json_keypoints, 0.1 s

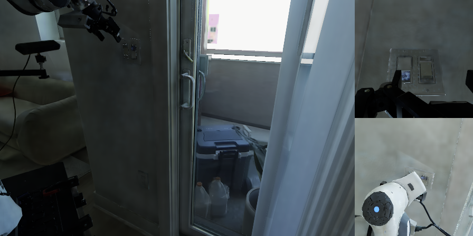R 479 323 470, 57 32 -76, -45 89 3, 88. Camera 187 -580 521, 52 75 -41, 82 -57 -1
{"arm": {"points": [411.0, 284.9, 561.0, 503.8, 275.0, 468.2, 455.0, 371.2, 471.8]}}

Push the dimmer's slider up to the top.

{"arm": {"points": [413.4, 286.7, 561.6, 506.3, 276.8, 468.9, 457.4, 373.0, 472.6]}}
